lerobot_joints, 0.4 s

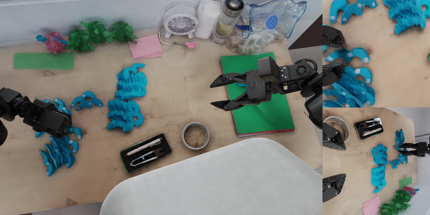R joints -10 -51 27 -103 -16 12 60, 381 -139 145, 7 78 -62, 100 -9 0, 49. L joints -20 61 -44 -84 -20 -15 -66, 333 347 15, -12 -23 -97, -89 45 0, 27. Camera 151 34 920, 25 -2 -97, -6 -100 0
{"right_j1.pos": -10.2, "right_j2.pos": -51.1, "right_j3.pos": 27.2, "right_j4.pos": -102.8, "right_j5.pos": -15.8, "right_j6.pos": 12.3, "right_j7.pos": 60.3, "right_grip.pos": 53, "left_j1.pos": -19.5, "left_j2.pos": 61.2, "left_j3.pos": -43.6, "left_j4.pos": -83.7, "left_j5.pos": -19.7, "left_j6.pos": -15.2, "left_j7.pos": -66.1, "left_grip.pos": 29}

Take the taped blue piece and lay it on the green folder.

{"right_j1.pos": -10.2, "right_j2.pos": -51.1, "right_j3.pos": 27.2, "right_j4.pos": -102.8, "right_j5.pos": -15.8, "right_j6.pos": 12.3, "right_j7.pos": 60.3, "right_grip.pos": 54, "left_j1.pos": -17.9, "left_j2.pos": 66.6, "left_j3.pos": -39.9, "left_j4.pos": -94.4, "left_j5.pos": -15.4, "left_j6.pos": -9.6, "left_j7.pos": -70.3, "left_grip.pos": 28}
